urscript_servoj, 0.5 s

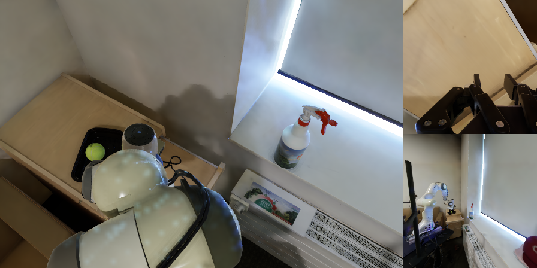R joints 14 31 0 -124 20 158 -15, 560 139 65, 5 14 -99, -16 98 13, 42. Camera 150 6 1024, 51 -8 -85, -15 -99 0
servoj([0.2361, 0.5441, -0.0032, -2.1570, 0.3518, 2.7541, -0.2705])
rq_move(136)

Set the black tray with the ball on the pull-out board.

servoj([0.3140, 0.8126, -0.0803, -1.5957, 0.3989, 2.4704, 0.1634])
rq_move(135)
